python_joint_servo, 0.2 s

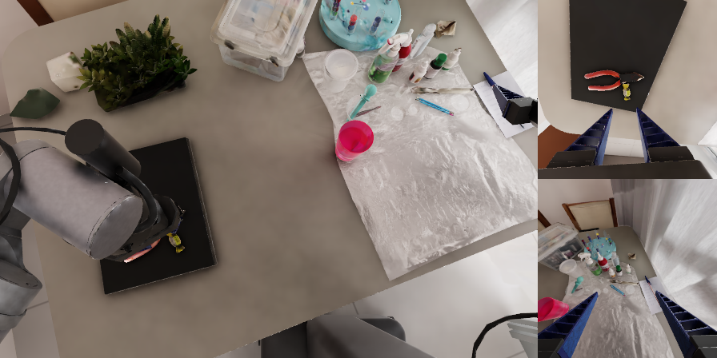R joints -10 -7 -8 -138 -15 87 -93, 437 -221 200, 80 12 -58, 14 -99 -1, 103. L joints 12 74 7 -128 71 88 28, 207 377 104, 0 0 -100, 53 -85 0, 44. Camera 148 197 708, 26 0 -97, 0 -100 0
right.servo_j([-0.180, -0.114, -0.133, -2.411, -0.258, 1.515, -1.628])
right.gripper.move(0.103)
left.servo_j([0.218, 1.287, 0.116, -2.226, 1.244, 1.535, 0.482])
left.gripper.move(0.044)

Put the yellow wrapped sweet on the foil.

left.servo_j([0.195, 1.246, 0.029, -2.187, 1.173, 1.495, 0.498])
left.gripper.move(0.045)
